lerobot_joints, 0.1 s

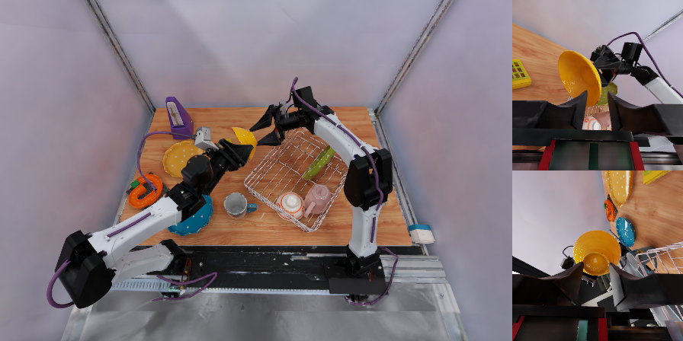R joints 22 119 106 -31 -61 66, 384 30 249, -2 94 -34, -28 -33 -90, 56. L joints -40 62 38 23 -13 -46, 311 67 274, 89 -45 -3, -29 -63 72, 43. Camera -113 11 855, 51 3 -86, 2 -100 -2
{"right_j1.pos": 22.4, "right_j2.pos": 119.1, "right_j3.pos": 105.8, "right_j4.pos": -30.9, "right_j5.pos": -61.1, "right_j6.pos": 66.5, "right_grip.pos": 61, "left_j1.pos": -39.8, "left_j2.pos": 62.4, "left_j3.pos": 38.3, "left_j4.pos": 22.6, "left_j5.pos": -13.1, "left_j6.pos": -46.1, "left_grip.pos": 47}

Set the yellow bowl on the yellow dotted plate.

{"right_j1.pos": 22.4, "right_j2.pos": 119.1, "right_j3.pos": 105.8, "right_j4.pos": -30.9, "right_j5.pos": -61.1, "right_j6.pos": 66.5, "right_grip.pos": 17, "left_j1.pos": -39.6, "left_j2.pos": 64.2, "left_j3.pos": 40.4, "left_j4.pos": 26.4, "left_j5.pos": -13.9, "left_j6.pos": -45.5, "left_grip.pos": 46}
